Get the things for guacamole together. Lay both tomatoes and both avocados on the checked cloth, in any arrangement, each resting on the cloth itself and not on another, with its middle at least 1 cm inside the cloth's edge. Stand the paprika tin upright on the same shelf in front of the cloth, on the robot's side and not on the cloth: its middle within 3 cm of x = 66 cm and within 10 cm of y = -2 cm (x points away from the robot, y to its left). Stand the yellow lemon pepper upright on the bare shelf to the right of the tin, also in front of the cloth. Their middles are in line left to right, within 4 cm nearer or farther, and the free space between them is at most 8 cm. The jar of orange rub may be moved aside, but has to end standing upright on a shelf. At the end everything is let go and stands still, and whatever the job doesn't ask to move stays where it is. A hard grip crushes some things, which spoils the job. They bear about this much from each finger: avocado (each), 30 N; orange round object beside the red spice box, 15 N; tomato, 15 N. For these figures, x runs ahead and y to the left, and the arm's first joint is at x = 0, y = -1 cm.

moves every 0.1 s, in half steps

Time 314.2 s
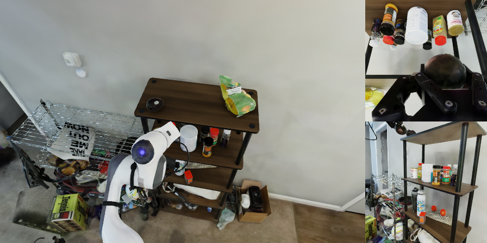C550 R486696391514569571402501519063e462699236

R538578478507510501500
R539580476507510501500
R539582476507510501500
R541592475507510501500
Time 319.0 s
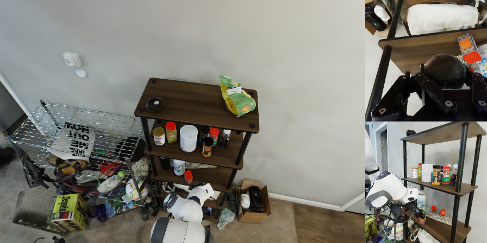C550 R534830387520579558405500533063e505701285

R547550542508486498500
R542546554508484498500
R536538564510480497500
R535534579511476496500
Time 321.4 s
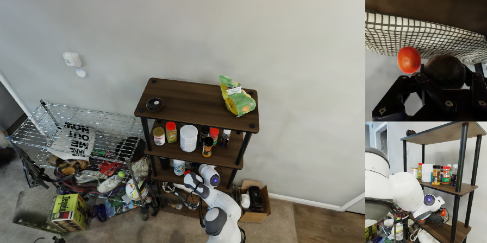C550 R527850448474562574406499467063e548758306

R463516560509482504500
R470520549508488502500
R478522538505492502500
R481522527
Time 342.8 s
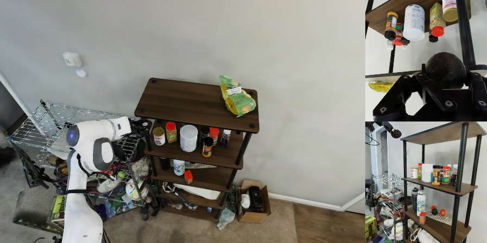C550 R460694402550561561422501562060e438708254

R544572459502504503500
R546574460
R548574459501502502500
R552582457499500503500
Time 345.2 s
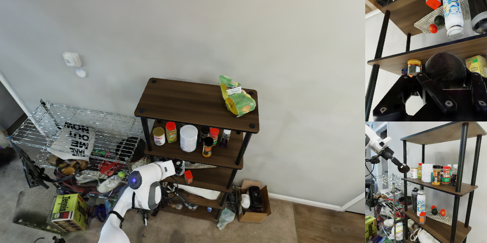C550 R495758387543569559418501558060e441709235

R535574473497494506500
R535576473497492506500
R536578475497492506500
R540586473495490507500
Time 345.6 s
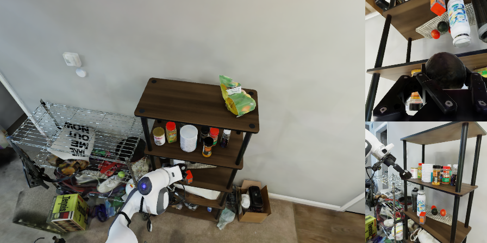C550 R501768385540570559417501555060e445706237

R532574475497492506500
R532578475495492507500
R533582477495492507500
R537590477494490506500
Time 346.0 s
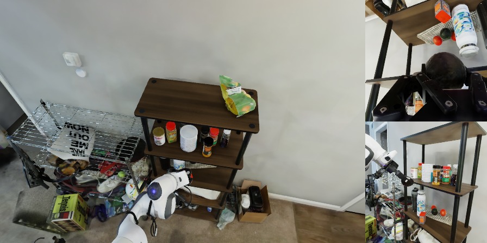C550 R508778384537572559415501552060e450702241

R531576478496492505500
R532580480496490505500
R534582479496490505500
R538590478494488506500
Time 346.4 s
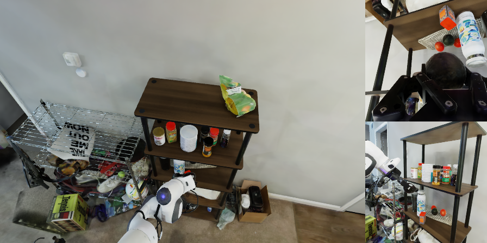C550 R514789382534573559413501549060e457698248

R530578481494490506500
R530582483494490506500
R532586487493488504500
R534592488491488505500
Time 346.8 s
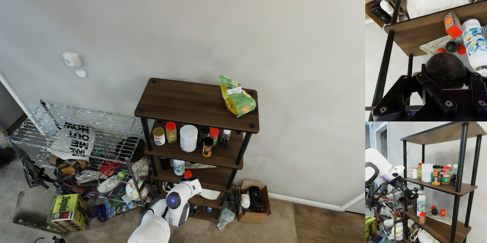C550 R520799381530575559411500545060e468695256

R527580487491490505500
R528584493491490505500
R529584498490488503500
R532588505490488503500
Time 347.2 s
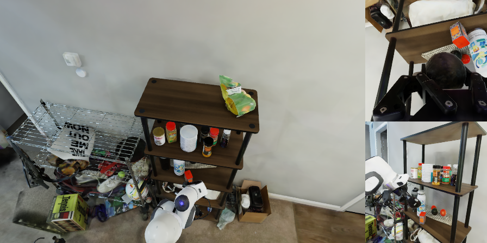C550 R526810380526578557409500542060e479694266

R529574507491490505500
R535574517493490504500
R538576527495490503500
R540582535495490503500
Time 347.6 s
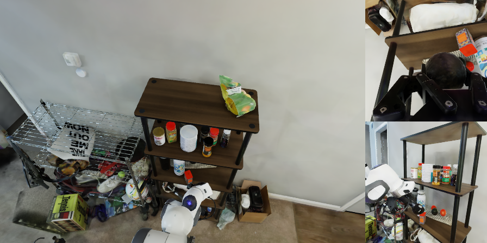C550 R532820382523579556407500538060e490696276

R531570531495492503500
R531570542497492502500
R531566551500492500500
R533568559502490499500
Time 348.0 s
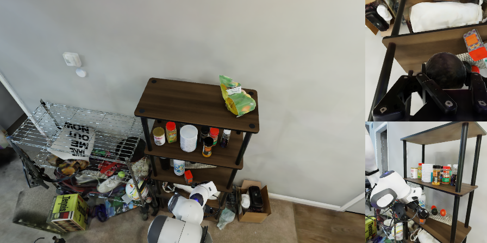C550 R539828388521580557406500535060e502700286

R522560552502492499500
R519558558504492500500
R518556568506490499500
R518554577510490497500
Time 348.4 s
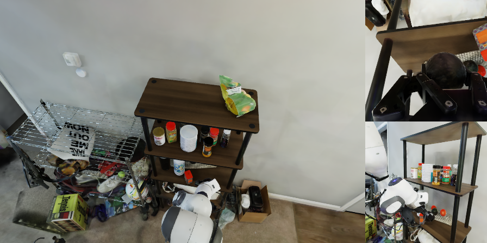C550 R544835397520578560405499532060e511708295

R513548564507490496500
R511548569507490496500
R511544576509490495500
R512542587510490494500
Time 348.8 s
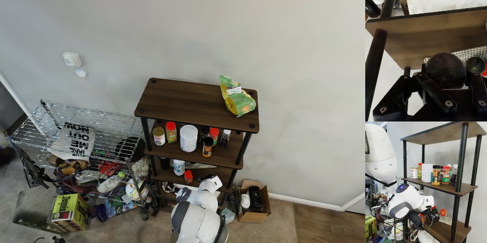C550 R549840407520574564405499530060e519716302

R506536572509490495500
R504538576509492495500
R503536583510492497500
R504534592511492496500
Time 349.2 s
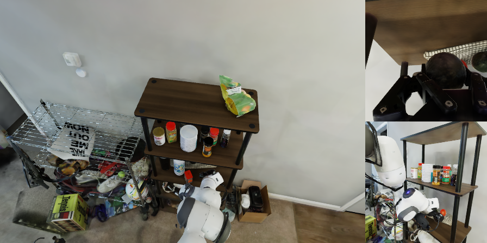C550 R552843418520570569404499528060e524725308

R498530579509492495500
R499528583509492495500
R497526589509492495500
R498524598510492494500
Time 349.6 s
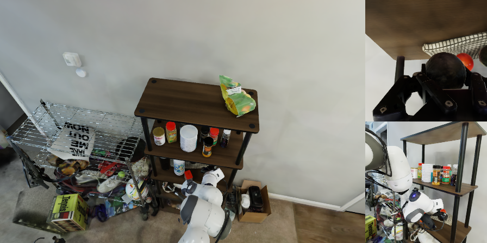C550 R556845430520565573404498527060e526733313

R494522584509492495500
R493528586508494493500
R492530587506494494500
R492530587506494494500
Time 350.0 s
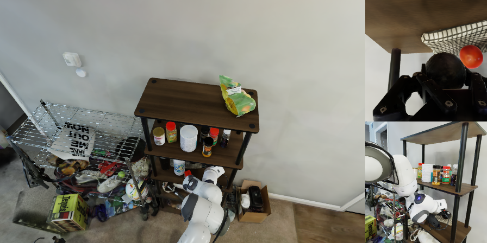C550 R558847441521561577404499527060e527742318

R489528582504492495500
R483526560501492497500
R484534546499492498500
R483540535496492497500
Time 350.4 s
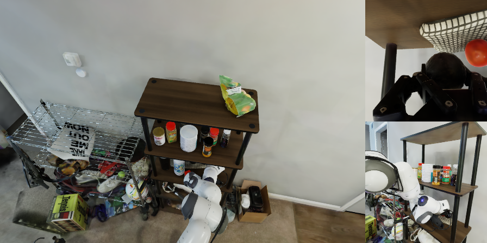C550 R561848449522557579404499527060e527750321

R480542530495492498500
R476542527493492499500
R474538526493492499500
R473534525493492499500
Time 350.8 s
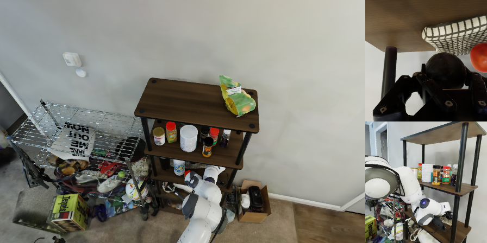C550 R562852451522557579404499528060e528755323

R472532523493492499500
R471532521493490499500
R470530519493490499500
R468526516493492499500
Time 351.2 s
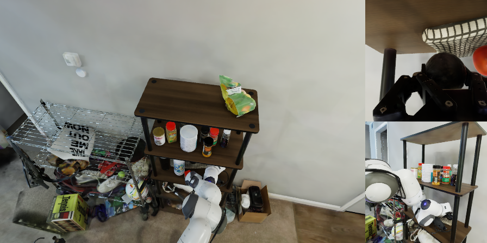C550 R563854453522556580404499528060e528758323

R466522512493492499500
R465518511493492499500
R465516511493492499500
R465516508493492499500
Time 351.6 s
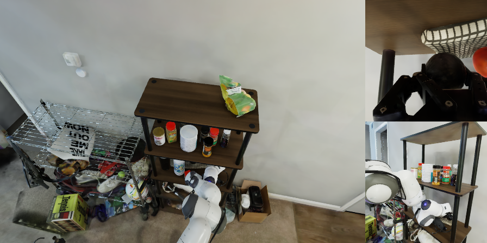C550 R562855454521557579404499527060e527759324

R469514506493492499500
R479510503495494498500
R491504500
hold
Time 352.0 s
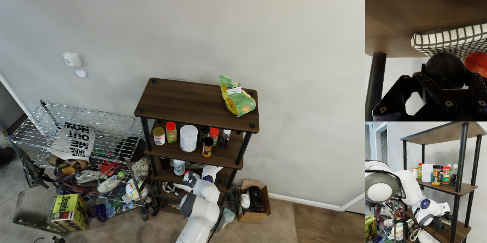C550 R558857455519559579403501524060e526759325

R503498498
R503498498
hold
hold
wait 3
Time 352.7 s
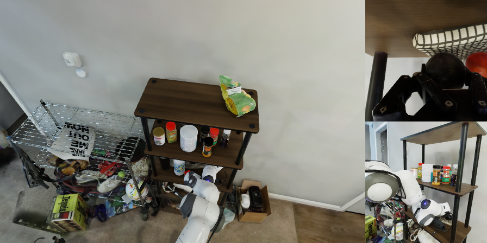C550 R559857455520559579403501524060e526759325

hold
hold
hold
hold
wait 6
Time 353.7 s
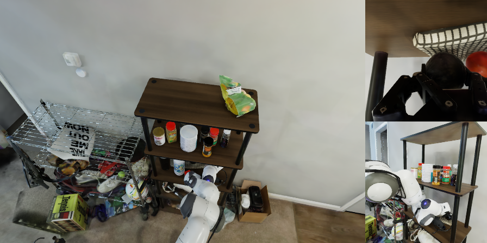C550 R559857455520559579403500524060e526759325

R496500497501500502515
R498500497501500502515
R491490471498500501513
R485484444
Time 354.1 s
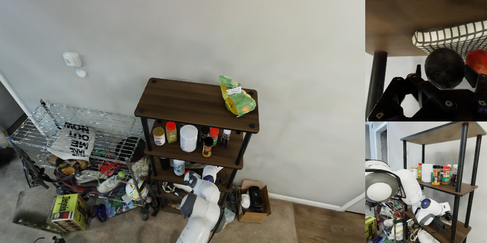C550 R559856454519559579403500524075e526757324

R475476420496502500500
R469468405494504501500
R468468403492504502500
R465468398488506502500
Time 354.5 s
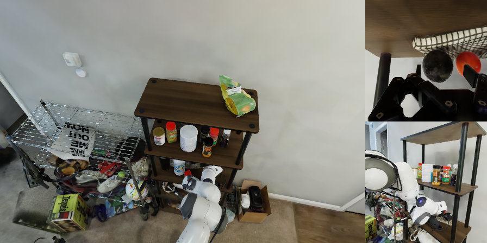C550 R555852444518561577403499524075e526747321

R468466394486508503500
R466464391483508503500
R477470414488508500500
R477470414488508500500
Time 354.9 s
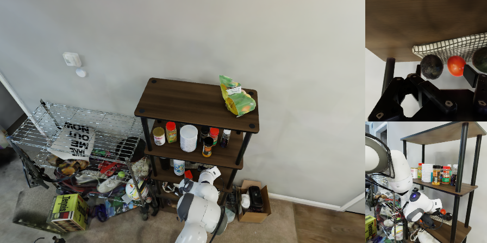C550 R549848432518567572403499525075e523734316

R476470413489510501500
R471466408488510502500
R478470428491508500500
R475466427491508500500
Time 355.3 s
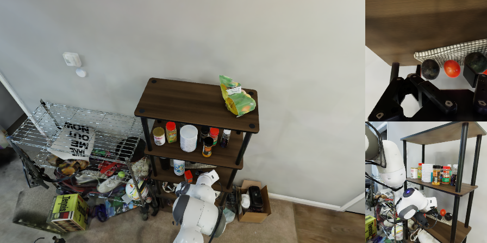C550 R545844421519571568404499528075e518725311

R471464424491510500500
R467460417491510500500
R475466436493508499500
R474460434493508499500
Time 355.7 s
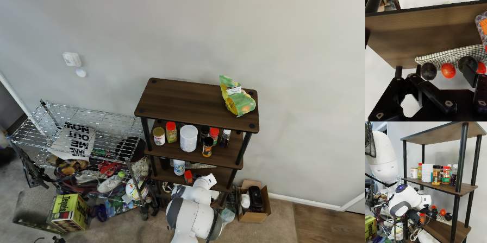C550 R541840410520574565405499530075e513716306

R474458430493510499500
R468456422494510501500
R473462440494508501500
R471456441496508500494
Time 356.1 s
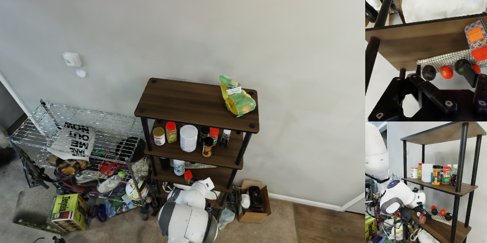C550 R536836400522576562406500533075e507709300

R468450440496508500494
R461444435497508502494
R467452450498506501500
R456432442498506501500
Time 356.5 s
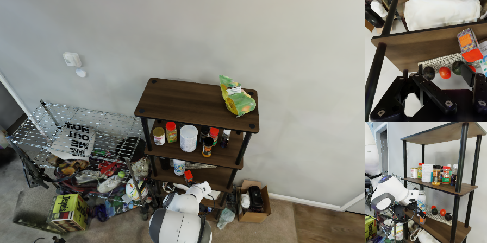C550 R532831391523577559407500536069e499702291

R445416435500508500500
R427390440506506499500
R414368450510502497500
R410354475515496494500
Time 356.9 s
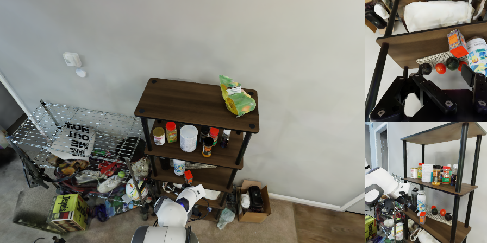C550 R522819383524576560407500538069e487696277

R412346494519492494500
R417346519523488492500
R418350534526484492500
R422354549524482493500e469500412
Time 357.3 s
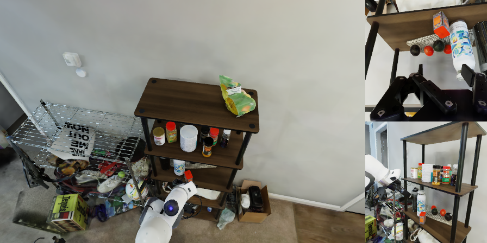C550 R510798384523568569405501531069e475693258

R420358559525480495500
R425358574521480497500
R428358589519478496500
R439360603515478498500
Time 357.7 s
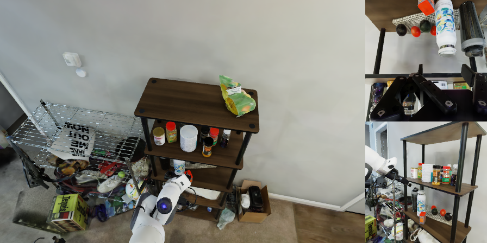C550 R499780391518561577403500523069e472694249

R458396584511484499500
R457398591509484500500
R458396601506482499500
R457382619506480499500
